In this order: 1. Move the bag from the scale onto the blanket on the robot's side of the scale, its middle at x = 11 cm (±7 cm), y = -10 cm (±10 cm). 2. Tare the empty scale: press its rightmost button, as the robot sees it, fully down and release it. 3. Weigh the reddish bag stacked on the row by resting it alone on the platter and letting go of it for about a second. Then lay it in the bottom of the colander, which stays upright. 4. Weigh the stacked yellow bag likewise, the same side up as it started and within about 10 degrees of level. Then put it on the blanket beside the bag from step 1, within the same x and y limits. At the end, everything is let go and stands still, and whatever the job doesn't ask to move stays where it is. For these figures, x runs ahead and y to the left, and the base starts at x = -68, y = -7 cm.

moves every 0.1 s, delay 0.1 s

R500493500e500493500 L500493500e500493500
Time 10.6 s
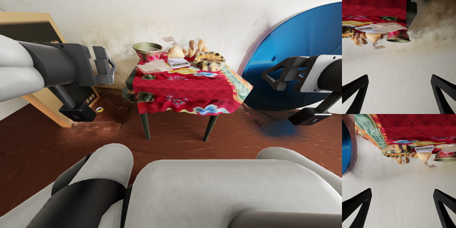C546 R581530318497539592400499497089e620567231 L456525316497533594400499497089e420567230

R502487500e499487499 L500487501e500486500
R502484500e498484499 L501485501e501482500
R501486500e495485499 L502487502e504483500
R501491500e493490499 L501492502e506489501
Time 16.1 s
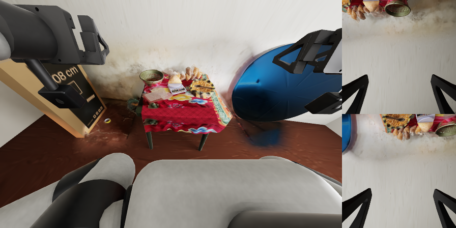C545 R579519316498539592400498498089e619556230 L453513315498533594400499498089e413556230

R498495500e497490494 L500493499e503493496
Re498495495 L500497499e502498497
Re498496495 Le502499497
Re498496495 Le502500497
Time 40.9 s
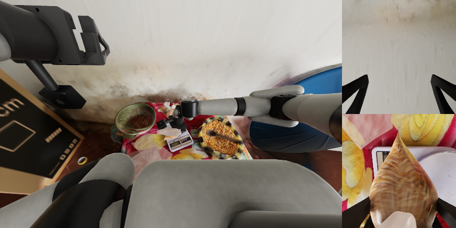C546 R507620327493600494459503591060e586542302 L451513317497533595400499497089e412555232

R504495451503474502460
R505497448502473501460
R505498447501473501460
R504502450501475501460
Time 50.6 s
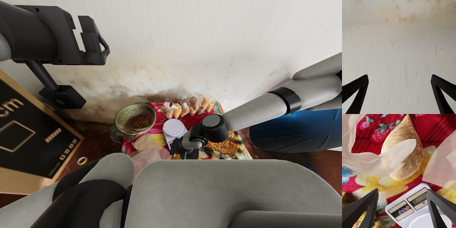C546 R516617295498600497403498524062e589513293 L451513317497533595400499497089e412555232

R519502554511480499478
R517501555511479499466
R518502553510479499479
R512512544509484500479
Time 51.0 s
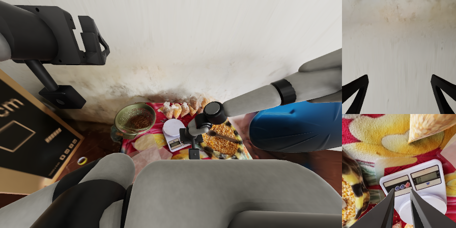C546 R524619316499600510400499494016e589511292 L451513317497533595400499497089e412555232

R506522533506489500491
R500529516502494500500
R498530506
R498523501
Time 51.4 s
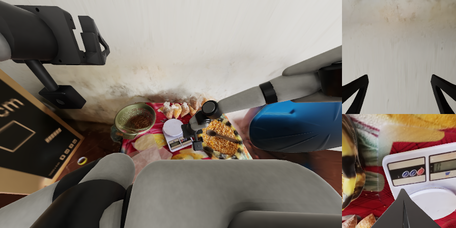C546 R527628329497598517402501480000e586515296 L451513317497533595400499497089e412555232

R499516502
R499508503
R499504504
R500501502
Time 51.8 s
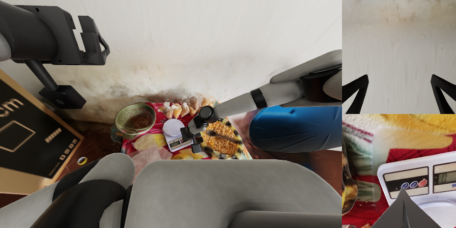C546 R526634329497599517402501480000e585520298 L451513317497533595400499497089e412555232

R500500502
R500499502
R500499502
R500499502
R500499502
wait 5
R500500500
R500501500
R499504499
R499506499
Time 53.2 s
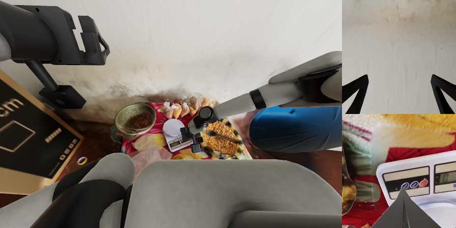C546 R526635330497598517402500480000e585521299 L451513317497533595400499497089e412555232

R499507499
R499506500
R499505500
R500505499
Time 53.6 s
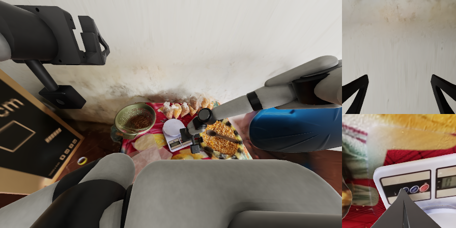C546 R526637330497598517402501480000e584523300 L451513317497533595400499497089e412555232

R500504500
R500503500
R500503500
R501503500
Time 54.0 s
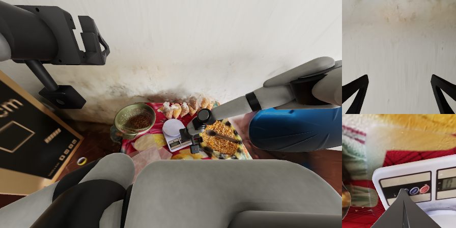C546 R525638330497598517402500480000e584523300 L451513317497533595400499497089e412555232

R502503499
R501503499
R501503500
R501503499
R501503499
R502503500
R502503500
R502503499
R502503499
R502503500
R502503500
R501503499
R502504499
R502504500
R502505500
R502505500
R501505500
R502505500
R502505500
R502505500
R502505500
R502505500
R502505500
R502505500
R502505500
R502505500
R502505500
R502505500
R502505500
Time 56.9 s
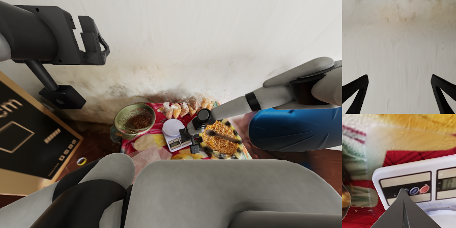C546 R525638330497598517402500479000e584524300 L451513317497533595400499497089e412555232

R502505500
R502505500
R502501499
R502497498
R503485498500500500514
R503473498500500500505
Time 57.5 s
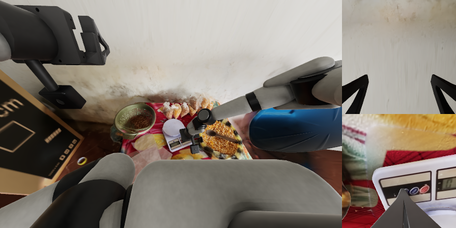C546 R525637330496598517402500479001e584522299 L451513317497533595400499497089e412555232

R507461508503500500508
R511456519505501500500
R515460536508501502516
R517468546510500503514
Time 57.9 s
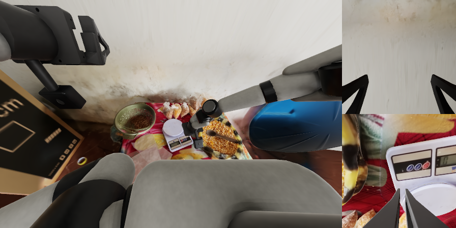C546 R528624334496597522402501479010e586514295 L451513317497533595400499497089e412555232

R522475551511500502521
R522476552510500501515
R520474553511500502522
R520474553511500502516e505501499
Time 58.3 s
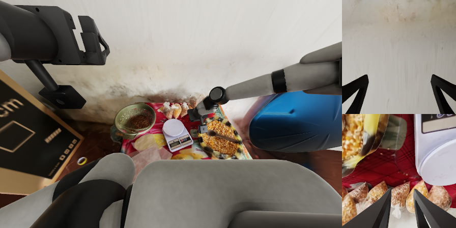C546 R535614354492593536402500478035e588510293 L451513317497533595400499497089e412555232

R521476551510500502522e504504501
R522478550510500502515
R520483542509500502518
R515484538508500502512
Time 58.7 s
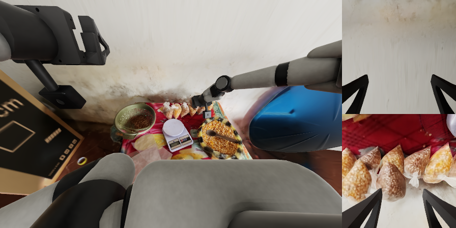C546 R544604376489586550402501478060e589511293 L451513317497533595400499497089e412555232

R508487527505500501510
R503492516503499501505
R499497506
hold
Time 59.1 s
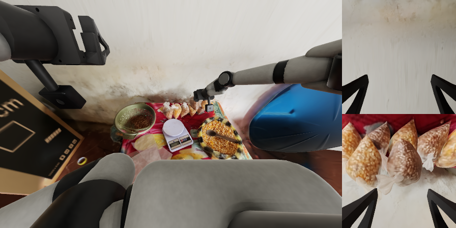C546 R548599386488582556402501478071e588512294 L451513317497533595400499497089e412555232

R498499500
R498498500
R498498500
R498498500
hold
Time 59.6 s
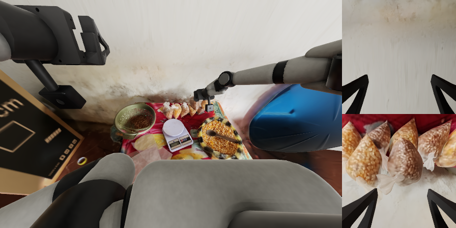C546 R548599387488582556402500478071e588512295 L451513317497533595400499497089e412555232

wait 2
R499502502
R499505503
R497512507
R497517510
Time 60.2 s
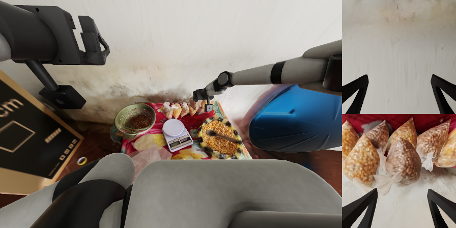C546 R547600388488582556403500478071e587514296 L451513317497533595400499497089e412555232

R495522512
R494524513
R494524515
R495524515
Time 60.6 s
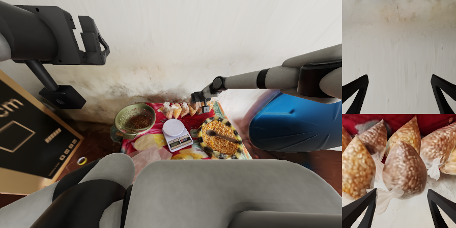C546 R546609393488582556402501478071e583520301 L451513317497533595400499497089e412555232

R495522513
R495521510
R496514507
R497509504
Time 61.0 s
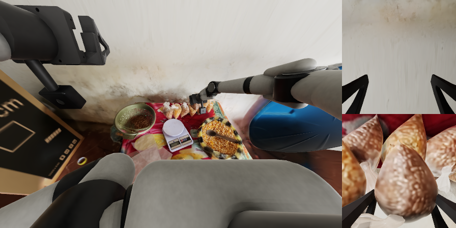C546 R545616398488582556402501478071e578527305 L451513317497533595400499497089e412555232

R499503502500499500460
R501501501500499500460
R501501500500500500460
R501501500500500500460
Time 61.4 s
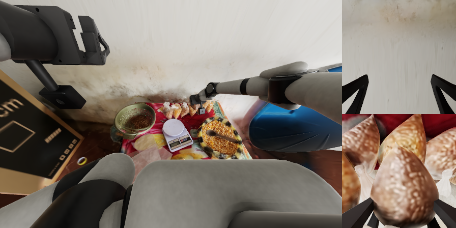C546 R544618399487582556403501477054e577529306 L451513317497533595400499497089e412555232

R501501500500500500460
R501501500500500500460
R501497499
R501495498
R500485493
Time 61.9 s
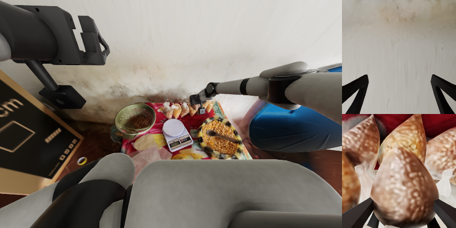C546 R544618399487582556403500477054e577528305 L451513317497533595400499497089e412555232

R496476489
R488475480501507500490
R478479471502512499490
R465492460500513500490
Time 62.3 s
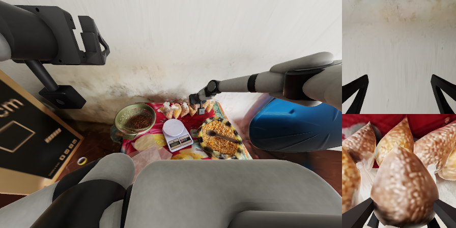C546 R541612391491582556402501483054e581523302 L451513317497533595400499497089e412555232

R461498458500515501490
R461500458501516500490
R460501458501515500490
R460501458500515500490
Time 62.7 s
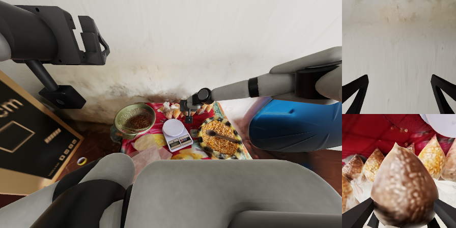C546 R525613374503582557400501505054e582521301 L451513317497533595400499497089e412555232

R456503456499514500490
R458509456499513500490
R461513458499513501490
R476522473499507500490
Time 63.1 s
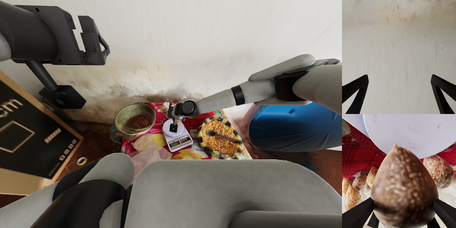C546 R510615358516581556403500526054e575526305 L451513317497533595400499497089e412555232

R488529487
R499525498e496521503
R503517503e500516501
R501509501
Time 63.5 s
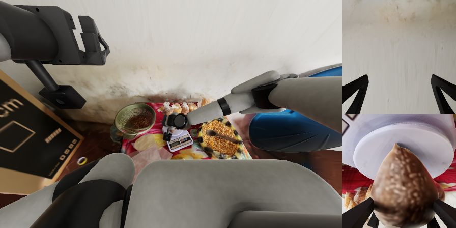C546 R505626352517582555404501528054e570534307 L451513317497533595400499497089e412555232

R502505502
R503503501500501500537
R503503500500501500537
R502502500500501500532
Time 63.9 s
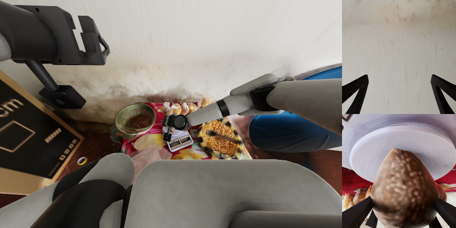C546 R505627353517582555404501529068e570536308 L451513317497533595400499497089e412555232

R502500501500501500512
R502500501
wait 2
R501500500497500501500
R500500499495500502500
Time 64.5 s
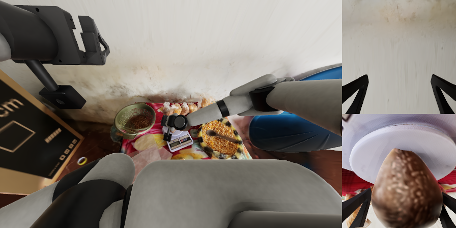C546 R505627353517582555404500530089e570536307 L451513317497533595400499497089e412555232

R499500499488500504500
R501501498482500505500
R502500500479501507500
R503501499476502508500
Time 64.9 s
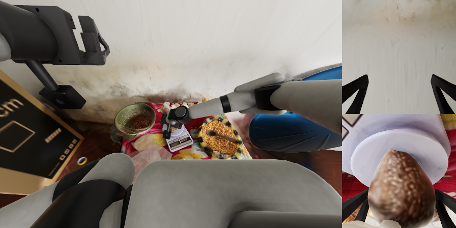C546 R504627352512592538404500528089e573536307 L451513317497533595400499497089e412555232

R502502498475501508500
R501501498475501508500
R501502495474501508500
R500502495474500508500
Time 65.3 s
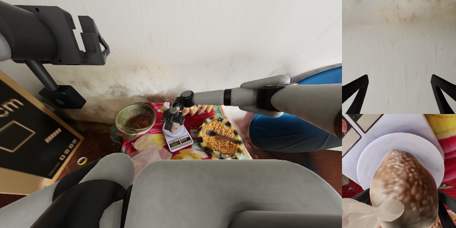C546 R505627352501600503405500530089e574539308 L451513317497533595400499497089e412555232

R496501494477499508500
R494500494480500507500
R495500495486500505500
R496500496491499503500
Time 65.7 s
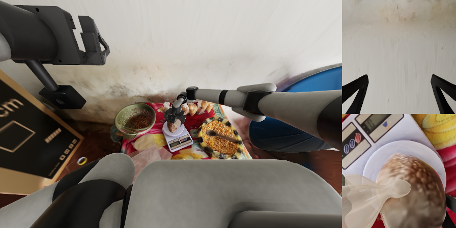C546 R506628352492596474405501531089e570545309 L451513317497533595400499497089e412555232

R496499496495499502460
R496497498498499501460
R497497499499499501460
R499498500500500500460
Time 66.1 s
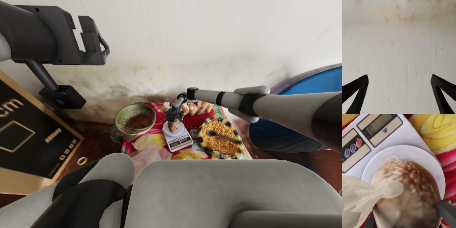C546 R505628351491594468405501530056e568547310 L451513317497533595400499497089e412555232

R499498500500500501460
R498498499500500501460
R498498499500500500460e497495501
R498498499e497495501
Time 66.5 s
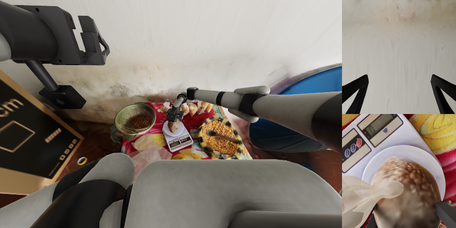C546 R505628351491594468405501530054e568547310 L451513317497533595400499497089e412555232

R499498501
R500498501
R500499501
R499493501
R499488501
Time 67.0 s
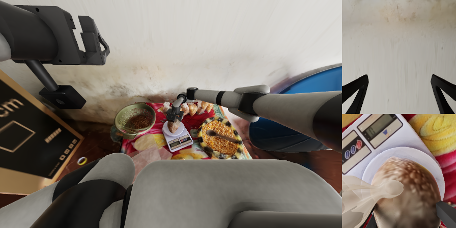C546 R505628350491594467405501530054e568546310 L451513317497533595400499497089e412555232

R498474501
R495463500
R493452502500501500490
R489447503500503500490e499464499
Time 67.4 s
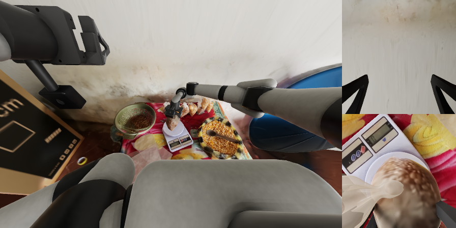C546 R502617350490594467405500531054e568540310 L451513317497533595400499497089e412555232

R471455505500512501490e490468501
R456466507500521500490
R443484503499525502490
R439495500498526503490
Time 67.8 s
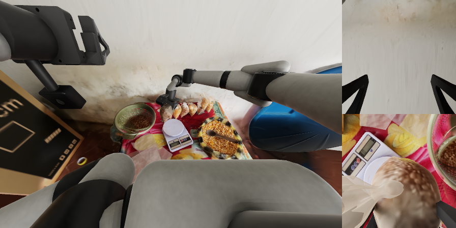C546 R491602354481593470415500553054e565531310 L451513317497533595400499497089e412555232

R440498501498527503490
R441498501498527503490
R440500501498526503490
R440500503498527503490
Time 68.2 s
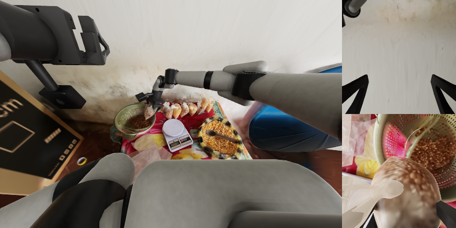C546 R468601355467592479444499583054e553532311 L451513317497533595400499497089e412555232

R447514501498523503490
R453528498498518503490
R471540497498510501490
R485542498499503500490
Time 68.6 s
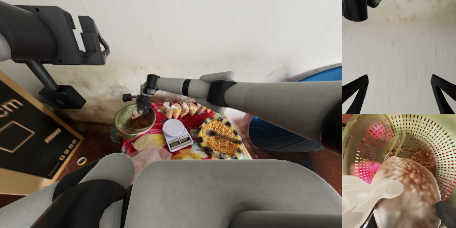C546 R449609357459591488472500596054e537539310 L451513317497533595400499497089e412555232

R491540498
R495539498
R493528496
R493518496
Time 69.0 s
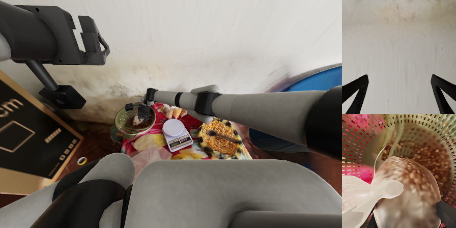C546 R448626357460591488474501597054e530546308 L451513317497533595400499497089e412555232

R494508499e496508498
R495505498e500508499
R498504497500499501523
R500503497499499500523
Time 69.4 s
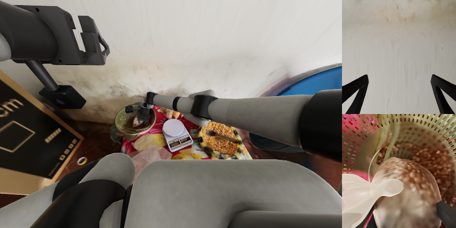C546 R446629357458590489474499596055e527549307 L451513317497533595400499497089e412555232

R499502497499499500520
R500501499500500500505
R501502498
R501501498
